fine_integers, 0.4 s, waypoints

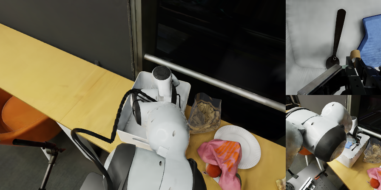R 791 148 68, 28 5 -96, -17 99 1, 13. Camera 231 -3 918, 53 24 -81, 41 -91 -1
79140,14783,6815,-2441,28477,426,1262

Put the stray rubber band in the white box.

81322,14803,5025,-2696,28196,425,31
